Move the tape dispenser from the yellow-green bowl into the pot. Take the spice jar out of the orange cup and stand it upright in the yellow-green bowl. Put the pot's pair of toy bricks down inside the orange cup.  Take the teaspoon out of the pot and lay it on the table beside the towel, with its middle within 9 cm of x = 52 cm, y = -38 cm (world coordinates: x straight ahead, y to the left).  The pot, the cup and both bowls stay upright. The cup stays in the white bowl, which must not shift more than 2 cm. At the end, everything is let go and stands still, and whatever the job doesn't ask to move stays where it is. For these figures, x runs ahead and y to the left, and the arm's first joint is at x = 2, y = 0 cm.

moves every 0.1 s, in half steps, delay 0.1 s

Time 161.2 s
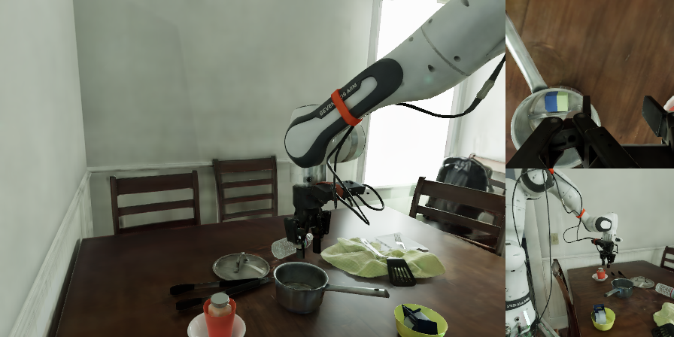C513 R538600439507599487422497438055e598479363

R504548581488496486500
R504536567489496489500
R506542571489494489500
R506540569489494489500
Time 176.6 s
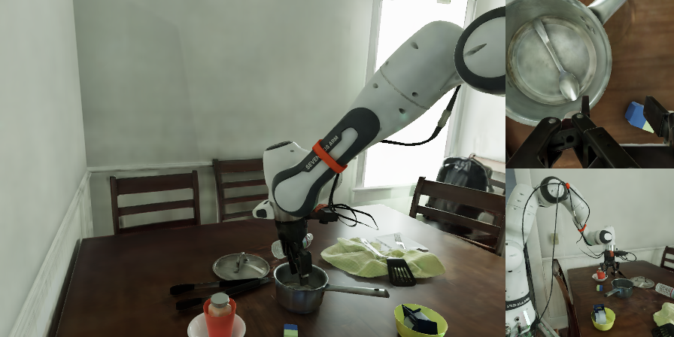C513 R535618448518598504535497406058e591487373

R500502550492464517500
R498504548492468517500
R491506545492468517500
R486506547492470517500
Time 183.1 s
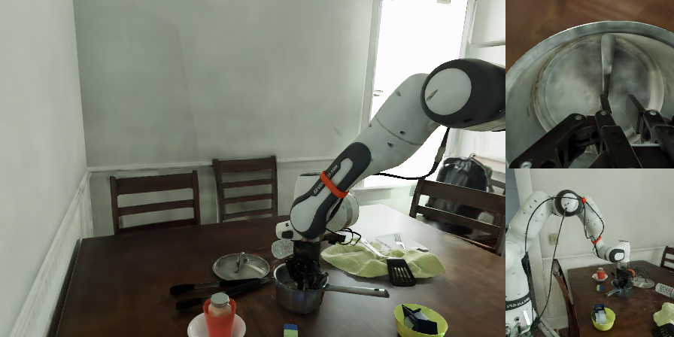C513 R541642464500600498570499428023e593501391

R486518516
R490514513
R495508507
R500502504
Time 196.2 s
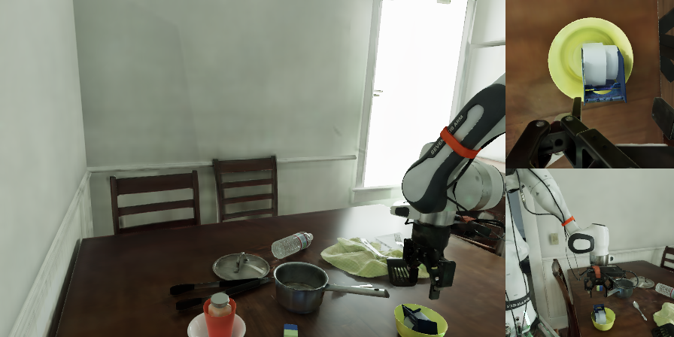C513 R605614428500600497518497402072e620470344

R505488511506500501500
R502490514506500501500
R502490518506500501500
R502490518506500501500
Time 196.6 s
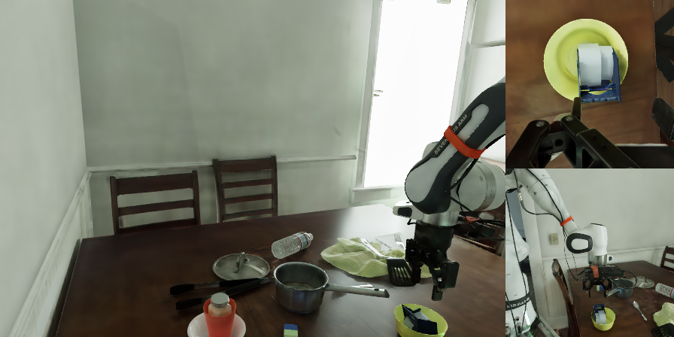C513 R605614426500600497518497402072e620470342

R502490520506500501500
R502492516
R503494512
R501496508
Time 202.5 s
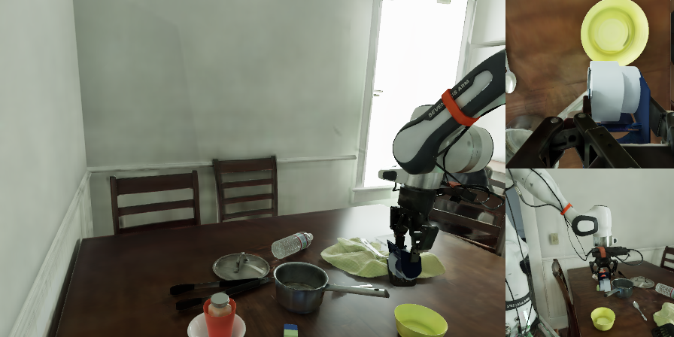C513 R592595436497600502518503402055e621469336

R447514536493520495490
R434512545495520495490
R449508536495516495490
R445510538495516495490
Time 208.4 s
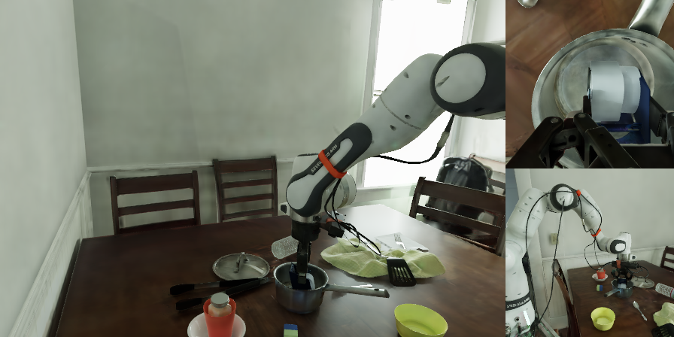C513 R540630465501600497477498403055e594496387

R495524507
R495518507
R495512507
R495506507
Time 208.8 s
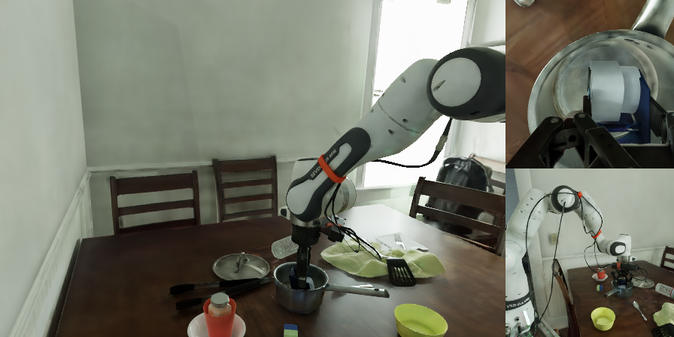C513 R540633465501600497477498403055e593497387

R493504507
R496504503
hold
hold
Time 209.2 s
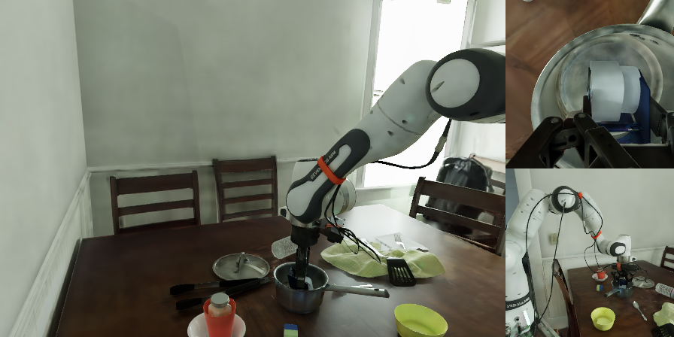C513 R539633466500600499477499403055e593498388

R502502496
R504500497
R504498497
R502498496
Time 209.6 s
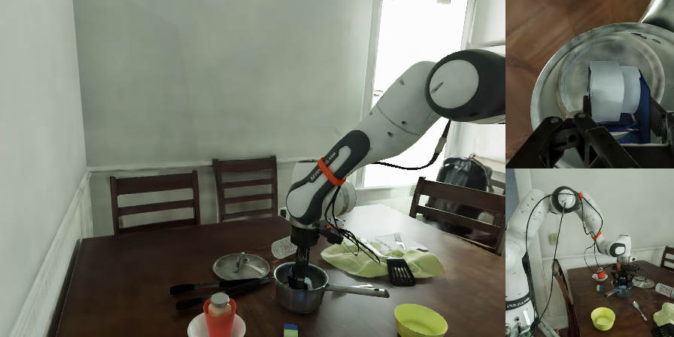C513 R539633466500600500477500403055e593498388

R502498496
R502498496500500500517
R502498496500500500517
R502496496500500500517
R502496496500500498517
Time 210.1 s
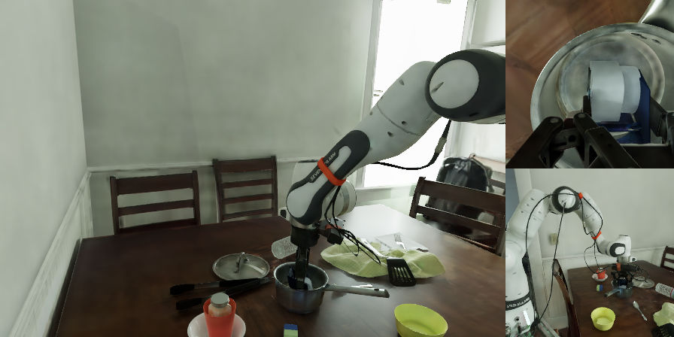C513 R539634466500600500477500403062e593498388

R502466498500500500509
R500434500
R489396491500502500500
R481370478496504500500
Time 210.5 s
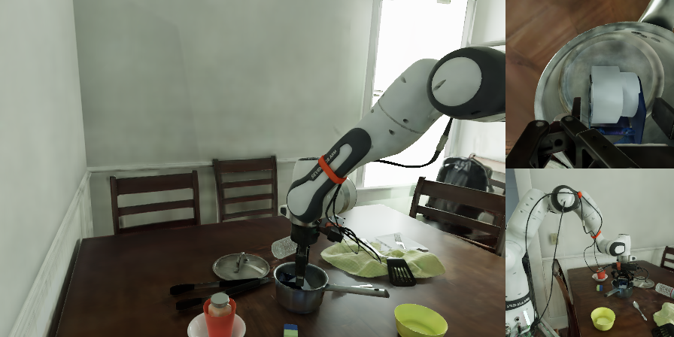C513 R538629467499600502477501403072e594495385

R459392455494510499500
R439422436494516499500
R424458424494520499500
R419482420492522499500
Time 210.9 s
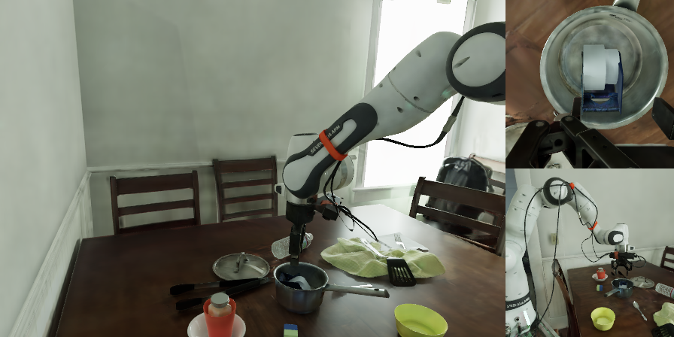C513 R531614462500600503471503404072e594490379

R420492424492522499500
R424492430492522499500
R449492452492516499500
R449488454494516499500
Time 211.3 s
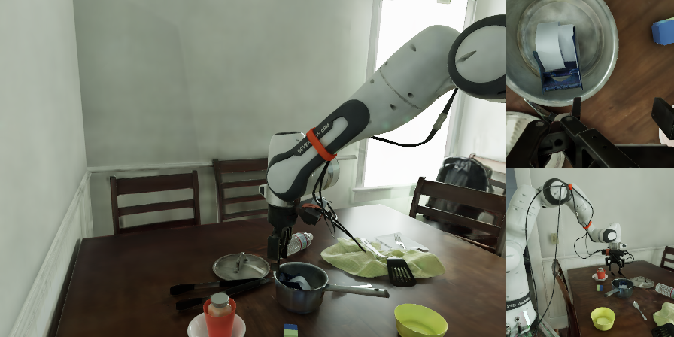C513 R519614452500600502462502408072e590489375

R443486453494516499500
R430484445494518499500
R443484457494514499500
R439484454494514499500
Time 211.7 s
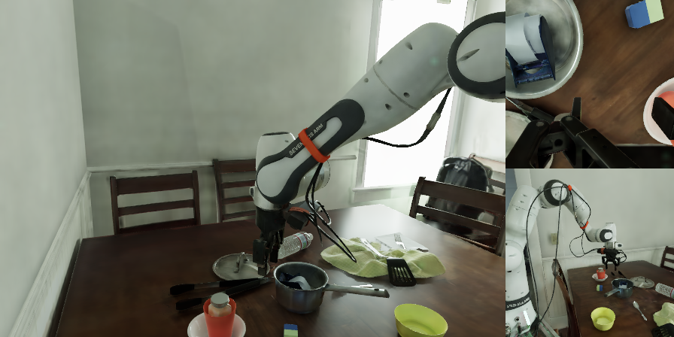C513 R511613445499600502455502411072e588489373

R435484454494516499500
R428484449492520497500
R442488461492514497500
R436490460492514497500
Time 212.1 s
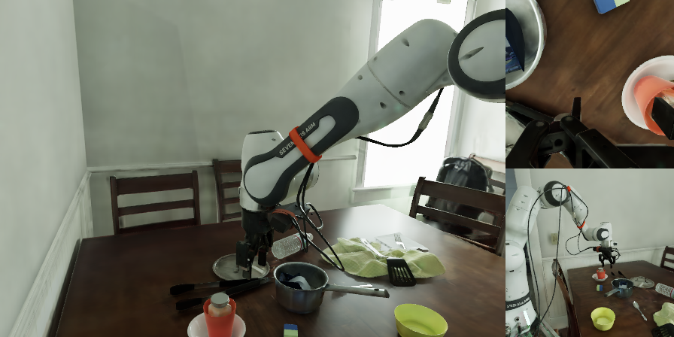C513 R503611438499600502448501415072e585489371

R436494462494516497500
R434496462494516497500
R436500464494514497500
R452502478494510497500
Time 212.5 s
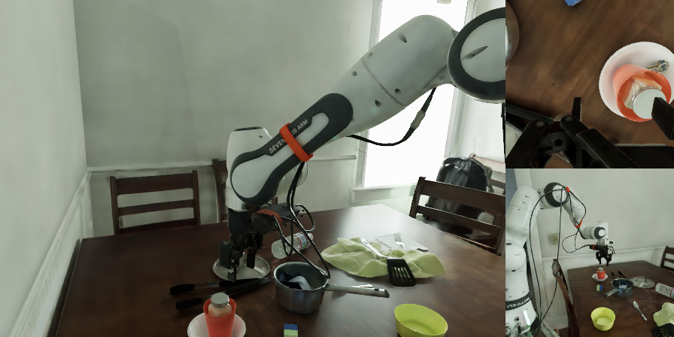C513 R494610431498600502441501419072e582490369

R459504485494508497500
R465504490494508497500
R467504490495506495500
R467504490495506495500
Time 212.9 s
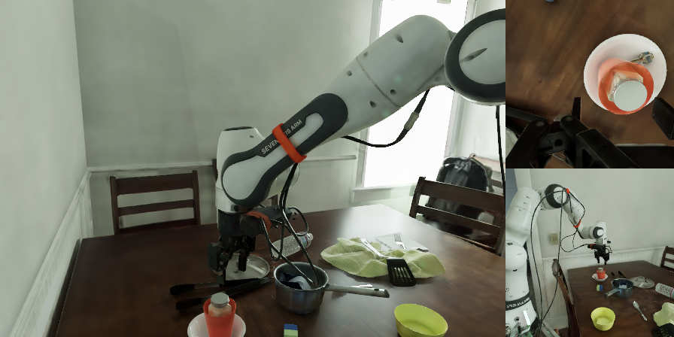C513 R491610429498600502438501421072e581490368

R469504490495506495500
R471504490495504495500
R473504493495504495500
R473504493495504495500
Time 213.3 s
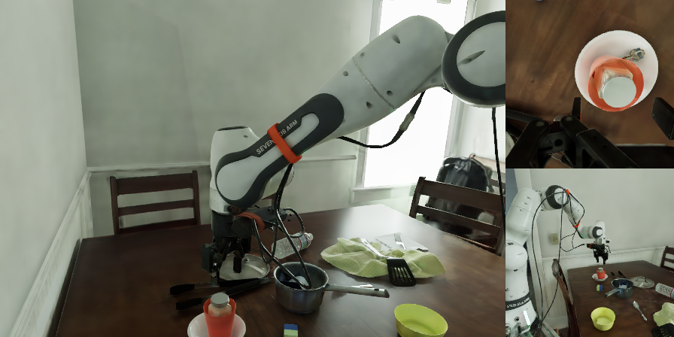C513 R488609427498600502436500423072e579491367

R476504495495504495500
R482504498495502495500
R486504500495500495500
R488504503495500495500
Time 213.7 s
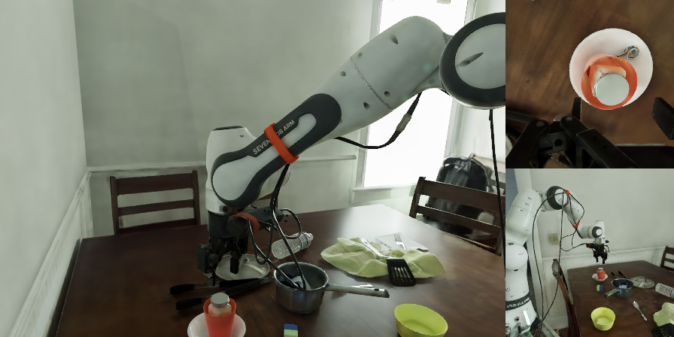C513 R486609426498600502435500424072e579492367

R488504503495500495500
R490504503494500497500
R488504503
R488502503
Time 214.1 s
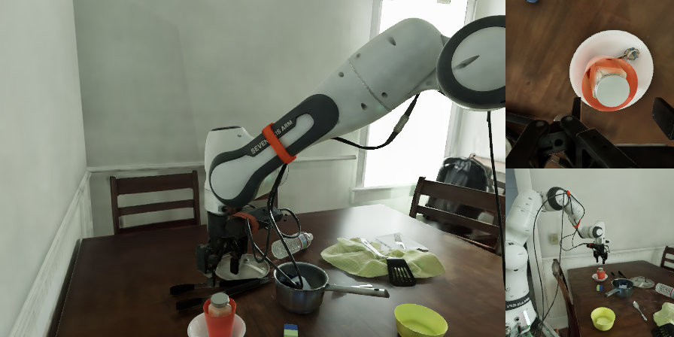C513 R486610426500600500435500424072e578493368

R490498501
R494496499
R498496498
R500496498
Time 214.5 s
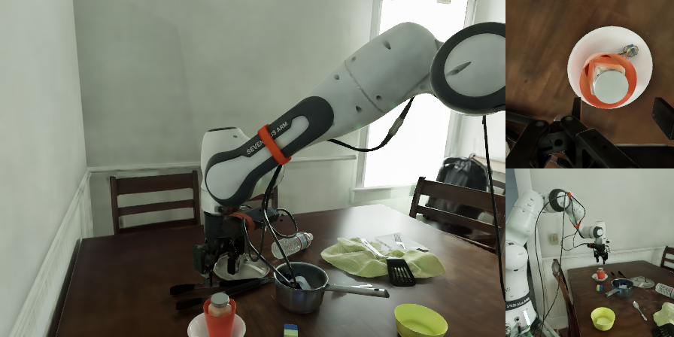C513 R485610426500600500435500424072e577494369

hold
R502498498
R504498498
R504498498
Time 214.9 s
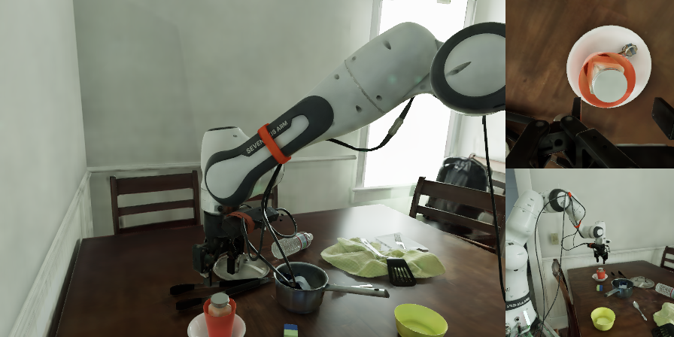C513 R484610426500600499435500424072e577494369

R502500498
R502500496
R502500496
R502500498
R504500498
R504500498
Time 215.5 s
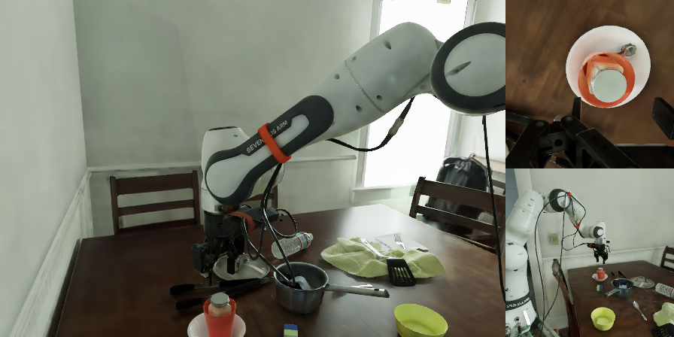C513 R484610426500600499435499424072e577494369

R504500498
R504500498
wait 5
R500518502
R498536502
R496550503502500500500
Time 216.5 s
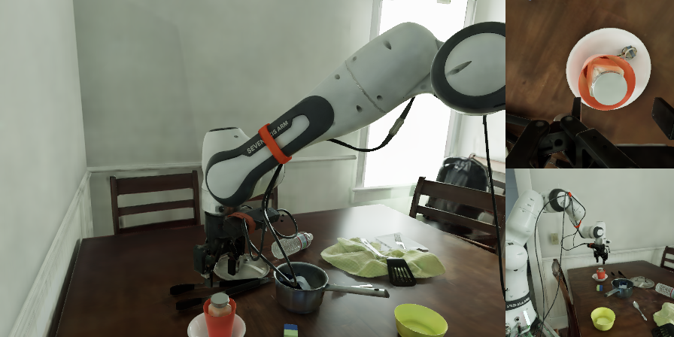C513 R486611425500600499435499424072e577494369

R491546507
R489548509
R487544510
R489542511
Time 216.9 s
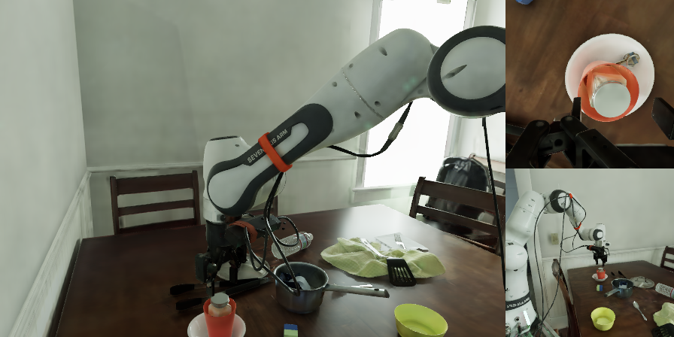C513 R486616425501600498435499424072e576495370

R489540511
R489538511
R489536511
R489534511
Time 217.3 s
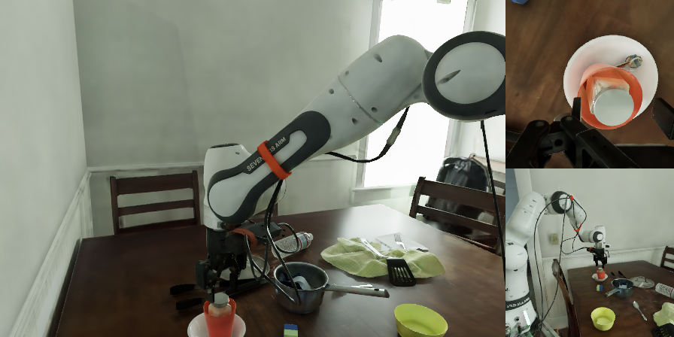C513 R486620424500600498435499424072e575496371

R489532511
R488528513
R488522513
R488518513
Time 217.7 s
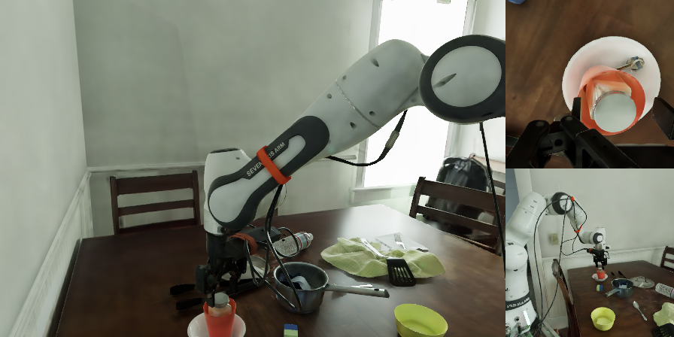C513 R486622424500600497435498424072e575497371

R488516513
R488516513
R488516513
R491514511
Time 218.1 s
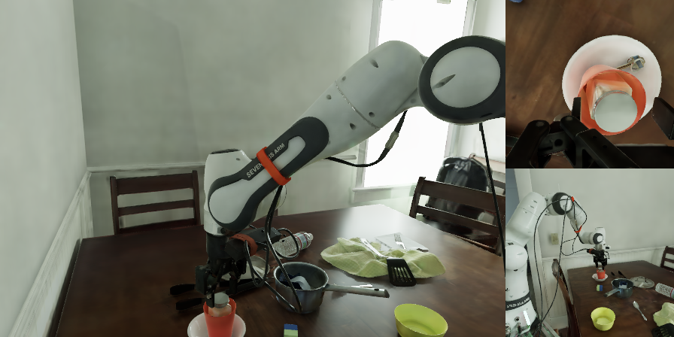C513 R486622425500600498435498424072e574498371

R491510509
R491506507
R491500505
R493498505
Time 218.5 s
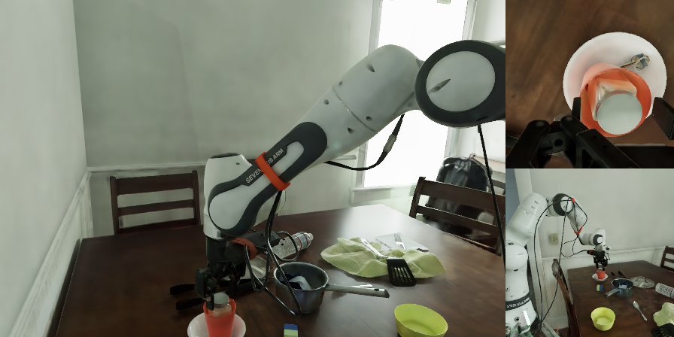C513 R485624425500600499436499423072e574498372

R496496503
hold
hold
hold
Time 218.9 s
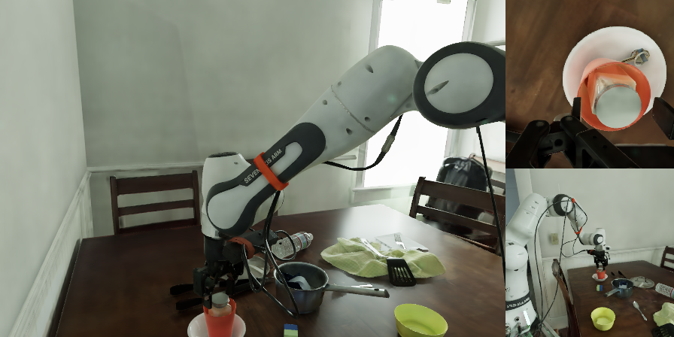C513 R484624426499600500436500423072e573499372

R504500497
R504500497
R504500497
R504500498
R504500498
R504500498
R502500498
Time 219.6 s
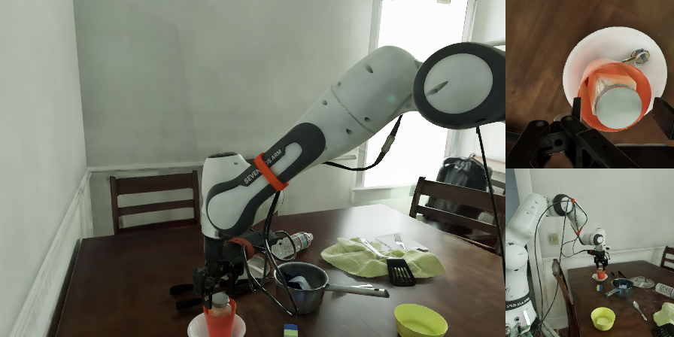C513 R485624426500600500435500424072e573499372

hold
hold
hold
R500498500500500500460
R500498500500500500460
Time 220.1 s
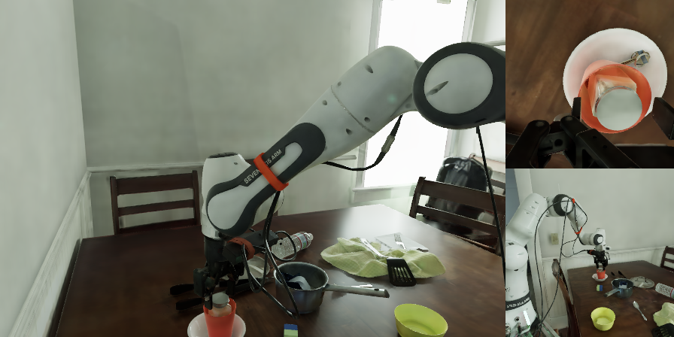C513 R485624426500600500435500424069e573499372

R500498500500500500460
R500498500500500500460
R500498500500500500460
R500498500500500500460
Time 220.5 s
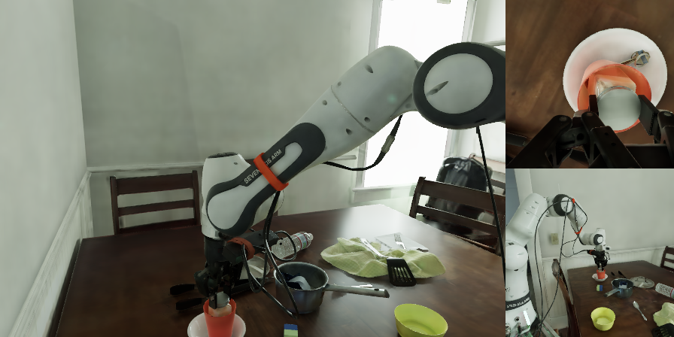C513 R485624426500600500435500424044e573499372

R500466500500500500460
R500434500500500500460
R500388500
R502352498
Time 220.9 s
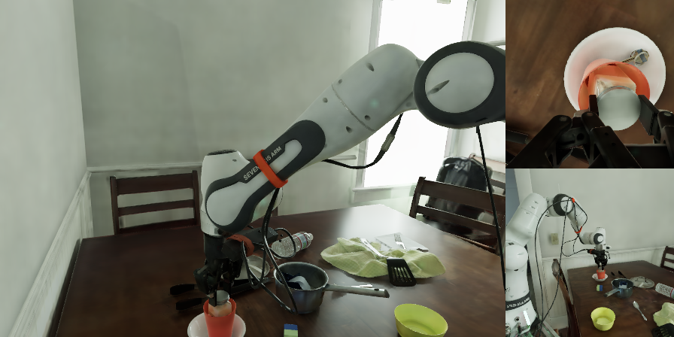C513 R485619426501600500435500424044e575497370

R511332495
R521326492
R550370490498504504490
R576416491498508504490
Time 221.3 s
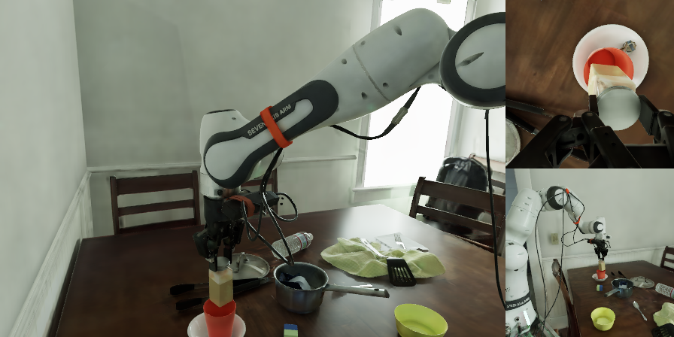C513 R487593428501600502435502424044e582489366

R596456491496510503490
R582486488496508503490
R586494486496508503490
R588496484495508505490
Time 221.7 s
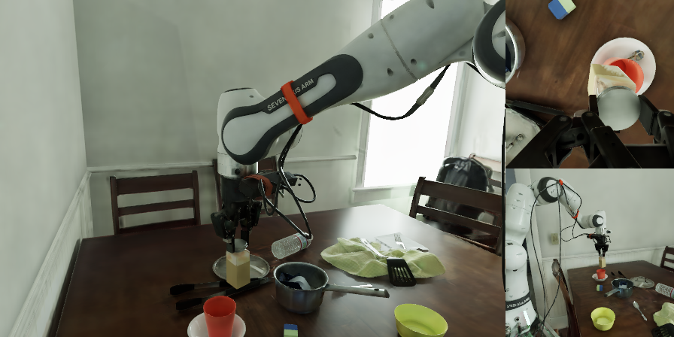C513 R497590429503600501431503427044e588484362

R596494487497508508490
R576492489499506510490
R580490489499506510490
R584490488499506512490
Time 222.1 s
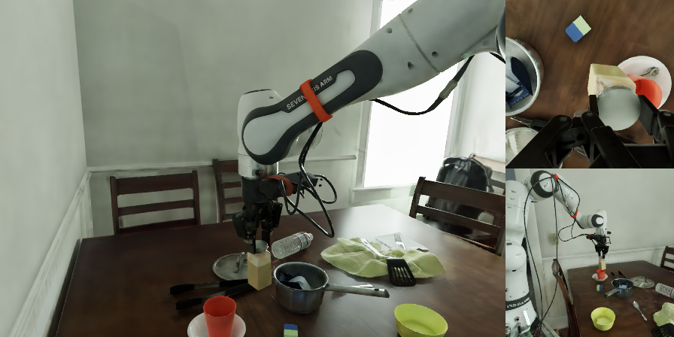C513 R509590429505600500428503431044e593480359

R594492489501506512490
R576492491501504512490
R580492489501504510490
R582490490501506510490
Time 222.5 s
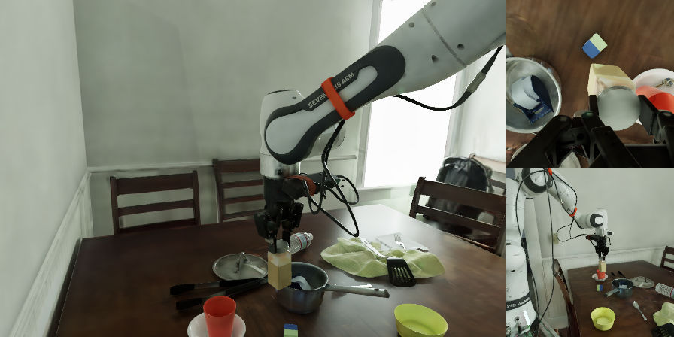C513 R521590430505600499425503434044e600476356

R592492491501506510490
R573492493501504512490
R577492493503504512490
R580492491503506512490
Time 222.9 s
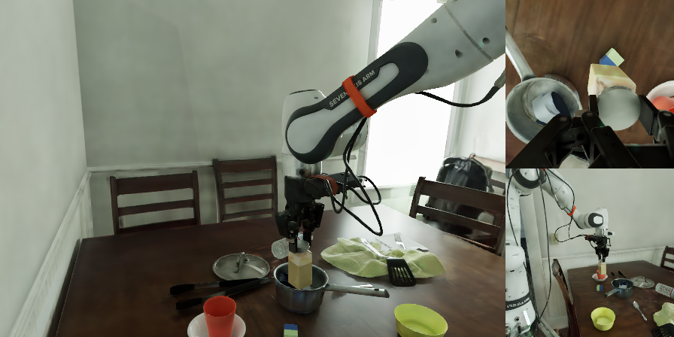C513 R533590430505600499422503438044e605474352

R590492493503508510490
R572492490503506510490
R575492493503504510490
R579492493503504510490
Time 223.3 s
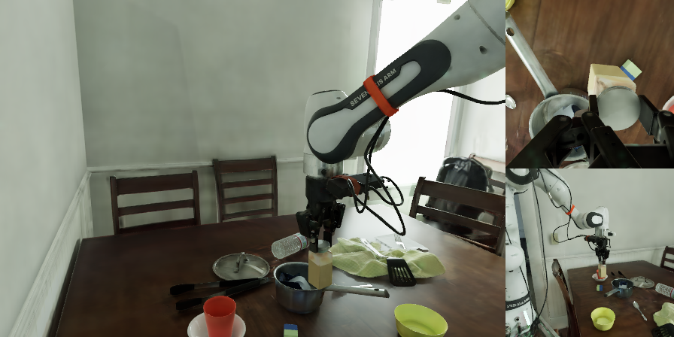C513 R545590431505600498419503442044e611472348

R589492495503506510490
R571492494505504511490
R573492495505504511490
R577492495505506511490
